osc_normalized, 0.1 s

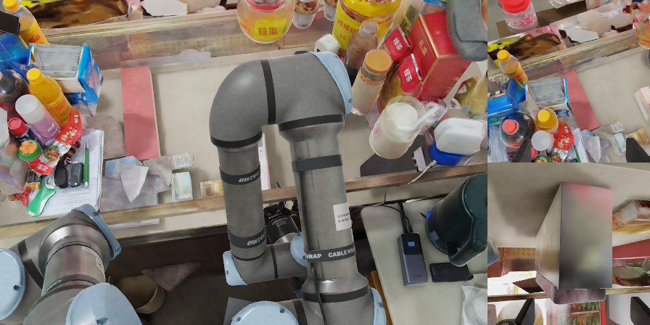R 390 -174 105, 81 52 -25, -54 84 1, 87. L 379 290 675, 48 -3 -88, -1 -100 2, 87. Camera -52 -211 1303, 39 7 -92, 19 -98 0

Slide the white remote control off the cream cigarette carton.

[0.017, 0.003, -0.003, 0.001, -0.001, -0.023, -0.99, 0.000, 0.000, 0.000, 0.000, 0.000, 0.000, -0.99]
